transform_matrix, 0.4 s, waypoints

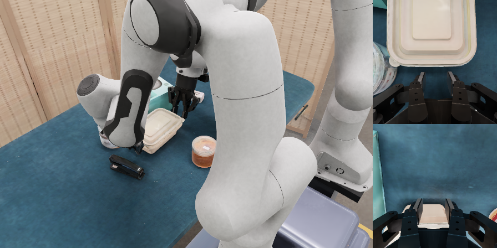R 496 -61 58, -4 35 -94, -100 -8 1, 34. L 487 169 56, 2 -34 -94, -100 -9 1, 34. Camera -151 606 820, 51 -55 -66, -74 -68 0
right matrix: 0.072 -0.997 -0.042 0.496 -0.934 -0.082 0.347 -0.061 -0.349 0.014 -0.937 0.058; gripper: 0.034
left matrix: 0.087 -0.996 0.016 0.487 -0.938 -0.087 -0.337 0.169 0.337 0.015 -0.941 0.056; gripper: 0.034

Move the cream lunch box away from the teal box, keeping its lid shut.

right matrix: 0.075 -0.997 -0.027 0.503 -0.936 -0.079 0.344 -0.045 -0.345 -0.001 -0.939 0.045
left matrix: 0.084 -0.996 0.021 0.495 -0.936 -0.087 -0.341 0.152 0.342 0.009 -0.940 0.045
